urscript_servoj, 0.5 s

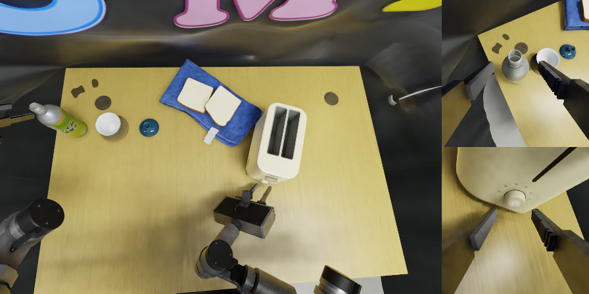R joints 117 -125 -142 -51 -52 108 50, 319 -108 47, 54 -62 -57, -24 -76 60, 43. L joints -134 -81 59 -96 -16 116 47, 533 541 227, 54 -25 -81, -43 -90 -1, 56. Camera 303 73 731, 23 -7 -97, -5 -100 6
servoj([2.0471, -2.1848, -2.4840, -0.8966, -0.9152, 1.8824, 0.8727]) # right
rq_move(137) # right
servoj([-2.3436, -1.4191, 1.0347, -1.6698, -0.2758, 2.0304, 0.8203]) # left
rq_move(99) # left

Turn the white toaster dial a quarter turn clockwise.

servoj([2.0838, -2.1679, -2.5032, -0.8994, -0.8587, 1.8997, 0.8668]) # right
rq_move(98) # left
